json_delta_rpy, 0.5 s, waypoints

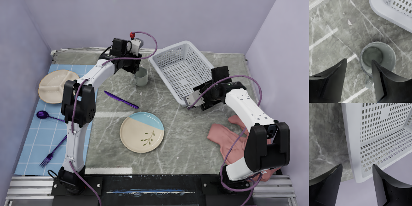R 382 -253 139, 46 24 -85, 76 40 52, 55. L 564 92 111, 63 -42 -65, -56 -83 -1, 45. Camera -171 7 961, 52 -2 -86, -1 -100 2

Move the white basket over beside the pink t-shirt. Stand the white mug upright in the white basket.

{"right": {"position": {"x": 29.0, "y": 14.5, "z": -59.2}, "rotation": {"roll": -0.1, "pitch": 0.6, "yaw": 0.1}, "grip": 0.63}, "left": {"position": {"x": 11.1, "y": -13.0, "z": -47.5}, "rotation": {"roll": -0.1, "pitch": 0.1, "yaw": 0.0}}}
